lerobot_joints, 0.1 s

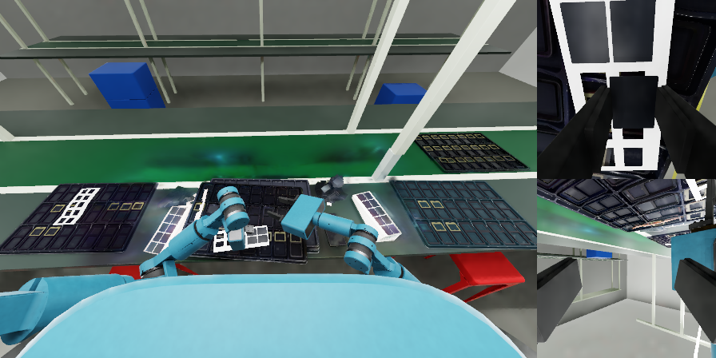R joints 109 -86 40 110 17 -50 3, 430 -33 203, 53 76 -38, -82 57 1, 67. L joints -107 -105 152 -102 -7 121 17, 368 108 75, 4 1 -100, -99 -11 -4, 30. Torso joints 417. Base. Head 0 48. Camera 63 2 770, 66 -1 -75, -1 -100 0
{"right_j1.pos": 108.8, "right_j2.pos": -86.2, "right_j3.pos": 40.0, "right_j4.pos": 110.1, "right_j5.pos": 16.5, "right_j6.pos": -50.4, "right_j7.pos": 2.7, "right_grip.pos": 94, "left_j1.pos": -106.7, "left_j2.pos": -104.6, "left_j3.pos": 152.1, "left_j4.pos": -101.8, "left_j5.pos": -7.1, "left_j6.pos": 121.5, "left_j7.pos": 17.1, "left_grip.pos": 42, "t1.pos": 416.6, "forward.pos": 0.0, "left.pos": 0.0, "turn_left.pos": 0.0, "pan.pos": 0.0, "tilt.pos": 48.0}

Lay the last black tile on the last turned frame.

{"right_j1.pos": 108.8, "right_j2.pos": -86.2, "right_j3.pos": 40.0, "right_j4.pos": 110.1, "right_j5.pos": 16.5, "right_j6.pos": -50.4, "right_j7.pos": 2.7, "right_grip.pos": 94, "left_j1.pos": -107.2, "left_j2.pos": -105.1, "left_j3.pos": 151.9, "left_j4.pos": -102.5, "left_j5.pos": -7.4, "left_j6.pos": 122.8, "left_j7.pos": 16.9, "left_grip.pos": 36, "t1.pos": 416.6, "forward.pos": 0.0, "left.pos": 0.0, "turn_left.pos": 0.0, "pan.pos": 0.0, "tilt.pos": 47.9}
